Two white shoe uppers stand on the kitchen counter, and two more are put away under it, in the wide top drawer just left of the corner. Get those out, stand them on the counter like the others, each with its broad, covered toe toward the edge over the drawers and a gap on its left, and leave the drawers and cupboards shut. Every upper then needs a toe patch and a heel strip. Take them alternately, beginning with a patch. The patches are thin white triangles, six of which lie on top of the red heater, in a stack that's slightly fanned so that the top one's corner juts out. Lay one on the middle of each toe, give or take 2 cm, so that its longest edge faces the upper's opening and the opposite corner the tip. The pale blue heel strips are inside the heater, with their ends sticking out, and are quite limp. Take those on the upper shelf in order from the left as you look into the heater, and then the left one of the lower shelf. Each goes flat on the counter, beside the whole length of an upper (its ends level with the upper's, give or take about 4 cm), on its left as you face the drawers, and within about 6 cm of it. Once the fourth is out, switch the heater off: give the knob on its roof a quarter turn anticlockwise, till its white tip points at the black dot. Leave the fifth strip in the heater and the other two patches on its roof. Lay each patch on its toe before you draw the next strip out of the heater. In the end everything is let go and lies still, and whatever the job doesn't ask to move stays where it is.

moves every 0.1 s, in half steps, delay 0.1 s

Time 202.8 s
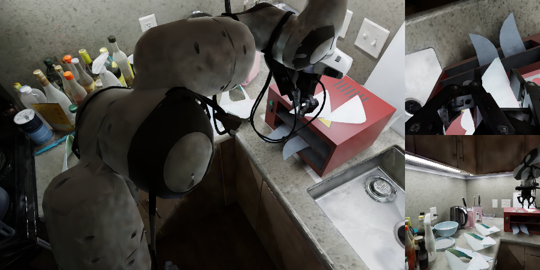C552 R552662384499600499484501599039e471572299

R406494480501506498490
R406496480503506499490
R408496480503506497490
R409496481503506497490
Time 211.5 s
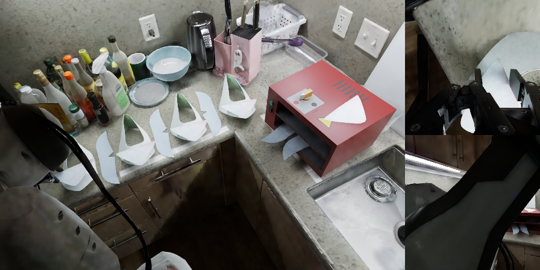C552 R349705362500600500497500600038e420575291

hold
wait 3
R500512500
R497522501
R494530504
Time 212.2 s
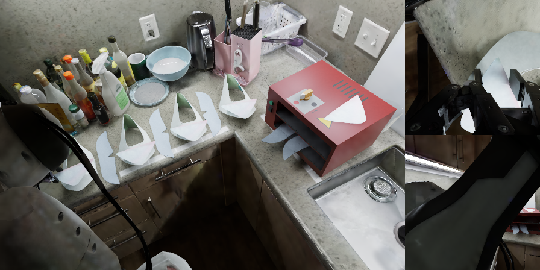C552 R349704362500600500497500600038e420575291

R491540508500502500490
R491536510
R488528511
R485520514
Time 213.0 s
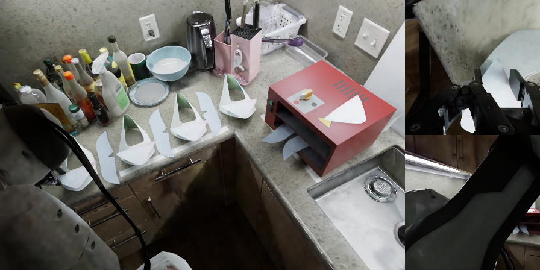C552 R350708361501600499497501600038e419576292

R489510509501502503520
R492506504501500503511
R496502501
hold
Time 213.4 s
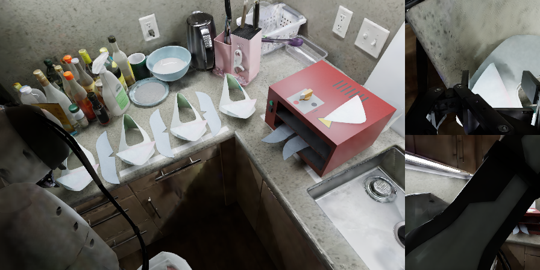C552 R348709363500600500498500600066e418578293

R501496498
R501496498
R501496496
R501498496
R501498496
R501498496
R501464496
R501430496
R519396500
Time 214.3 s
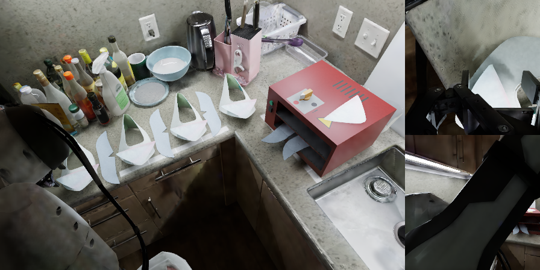C552 R348708363499600501498499600066e419577292

R539374498497498497500
R570400500497496495500
R596434504496492492500
R613474503496492492500
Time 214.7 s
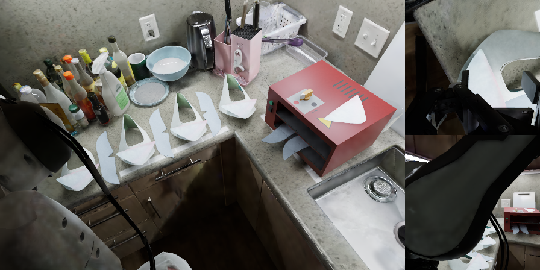C552 R350693365498600502497498600066e424572288

R620498501497492491500
R620508499499490491500
R616508500501490492500
R613504503502490494500
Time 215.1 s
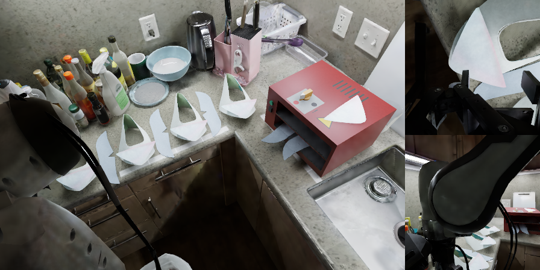C552 R365692368501600500494500600066e430568286

R611502507502490494500
R613500509504488493500
R613500509504488493500
R611502507504488493500
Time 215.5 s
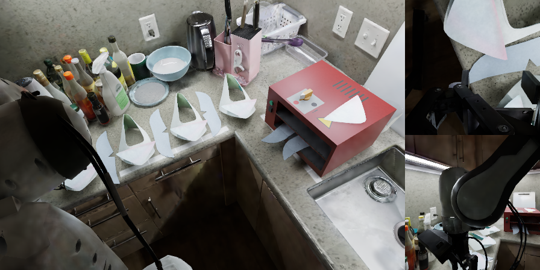C552 R380693370503600500491500600066e434566285

R609502506504488495500
R609502506504488495500
R609502508504490495500
R609502508504490493500
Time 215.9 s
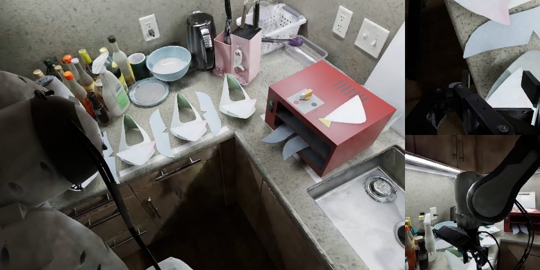C552 R394694372505600501487500599066e439564284

R609502508504488493500
R608502506504488493500
R608502506504488495500
R608502506502488494500
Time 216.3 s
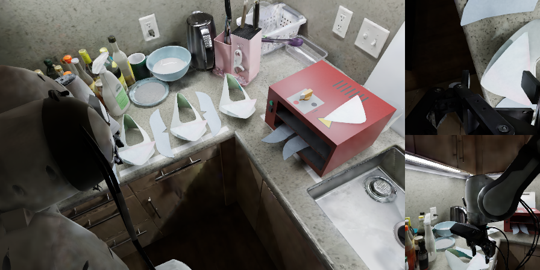C552 R409696375507600502484499599066e442563283

R608502506502488494500
R607502507502488494500
R605504507504488493500
R605504507504488493500
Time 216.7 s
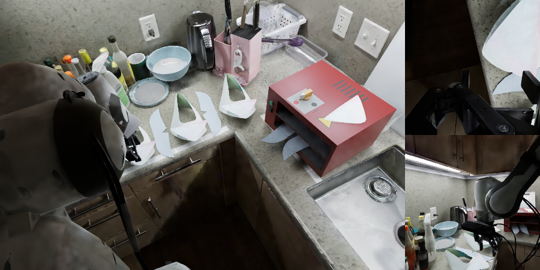C552 R424696378508600503480499598066e446563283

R604504504502488494500
R604504504502488494500
R603502506502488494500
R603504506502488494500
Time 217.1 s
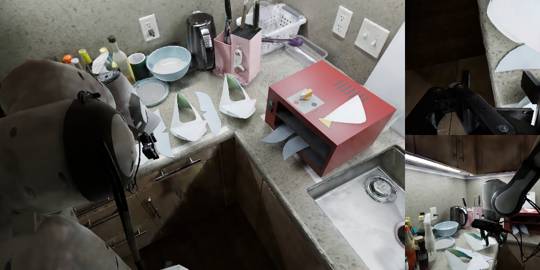C552 R439698380510599504477498597066e449563284

R603504508502488494500
R603506508502488492500
R603508508502488492500
R602512510501488492500
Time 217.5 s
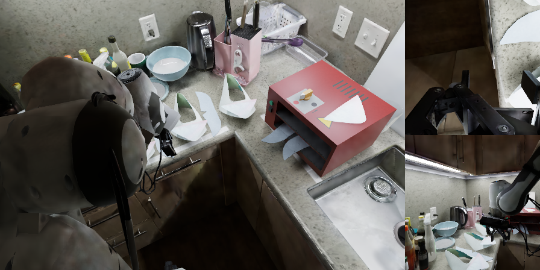C552 R453698382511599506473497596066e451563285

R602514510501488492500
R603516513501488492500
R604516515501488492500
R604516517501488492500
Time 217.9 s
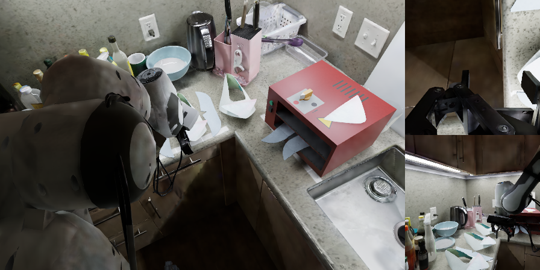C552 R467698384513599508469497595066e454563286

R603514521501488492500
R602514523500490494500
R601514525500490494500
R601514525500490494500
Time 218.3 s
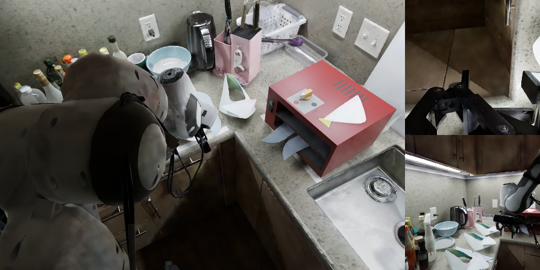C552 R482699386515598509465497594066e457564289

R601516525500490494500
R601516525500490494500
R601516525500490494500
R603516525500490494500
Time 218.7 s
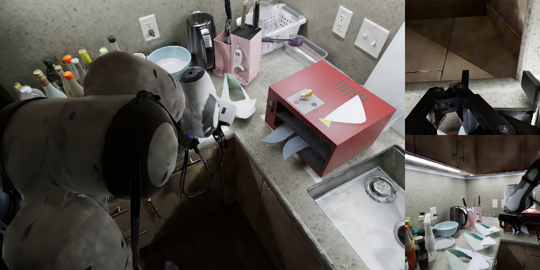C552 R496700388517598510462497592066e460566293

R603516527500490494500
R603518527499490496500
R601518526499490496500
R600518528499490496500
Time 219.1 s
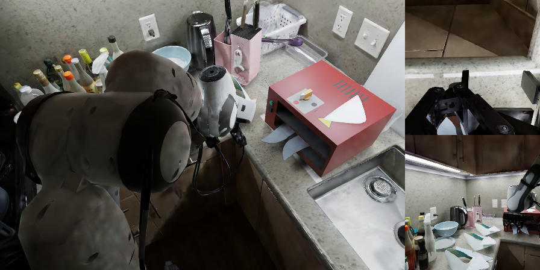C552 R511701390518598512459497591066e463569297

R598518528499490496500
R570516523499492496500
R564516523499492496500
R558514523499492496500
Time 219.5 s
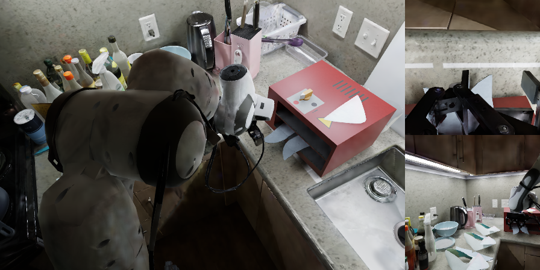C552 R524703393520597512456498590065e467572301

R556514522499492497500
R544512519499494497500
R541512516499494497500
R536512514501494498500
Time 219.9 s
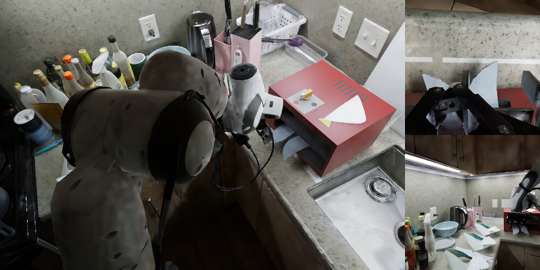C552 R531703394521597513454498589065e470575303

R534510513
R532510512
R530508512
R528508511498494499500
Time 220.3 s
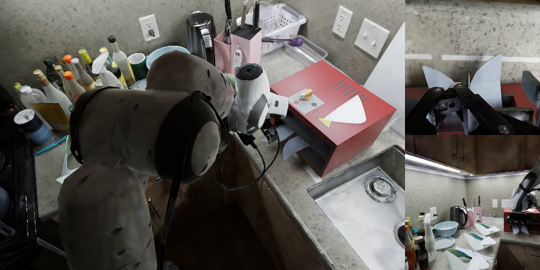C552 R535704395521597514453498588065e472576305

R526508511
R526510511
R518510508
R513508506
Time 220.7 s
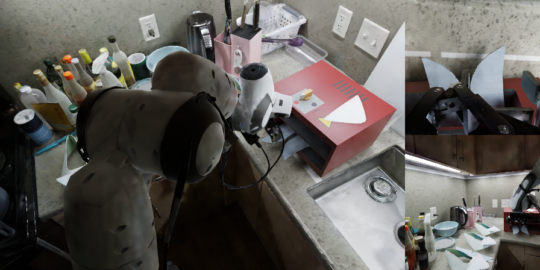C552 R538704396521597514452498588065e473577305

R509508505
R505506504
R506506502
R506506502
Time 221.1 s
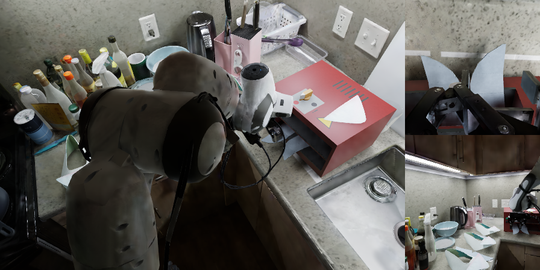C552 R539704397521597514452498588065e474578306

R506506502
R504504499
hold
hold
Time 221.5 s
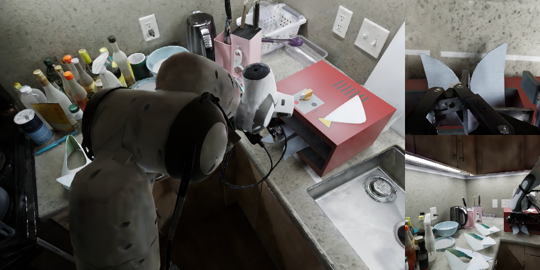C552 R540705397521597514451498587065e474578306

hold
hold
hold
hold
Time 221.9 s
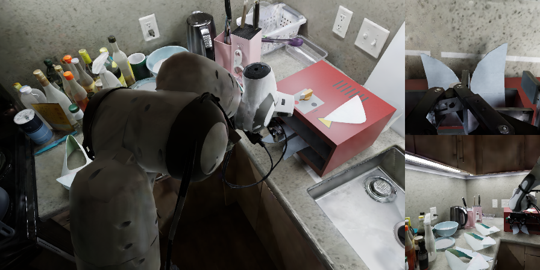C552 R540705397521597513451499587065e474579307

R502516501
R506530502
R510548503
R514560509
R519566513
R522566518506500496500
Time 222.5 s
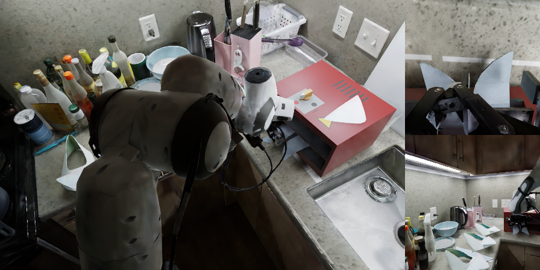C552 R540711396520597511451500587065e475581309

R518548516506500496500
R513528517506500496500
R510510516506500496500
R508498515506500496500
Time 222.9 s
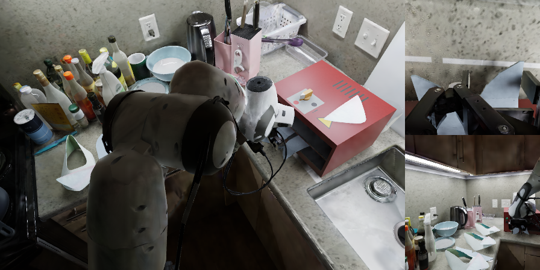C552 R542718396520597511451500587065e477586313

R506496513506500496460
R505498510506500496460
R504500506505500497460
R501502503503500499460
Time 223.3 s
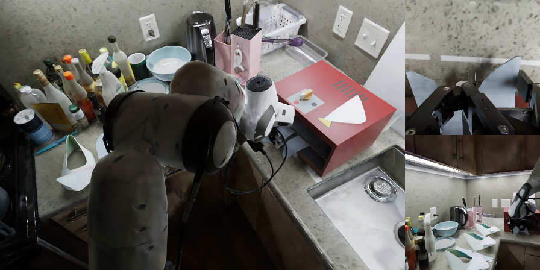C552 R542718398521597513451499587048e477586313

R501502498501500498460
R499502497500500500460
R499500497500500500460
hold
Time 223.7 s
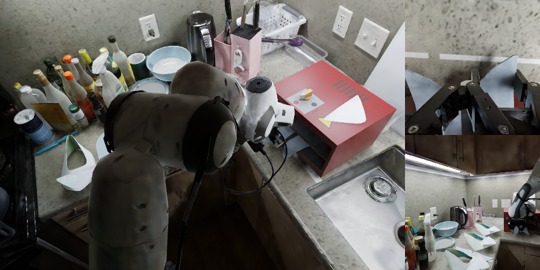C552 R543718398521597514451499587044e477587313

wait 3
R481490487
R464482476
R440468464
R424452454
R438454459
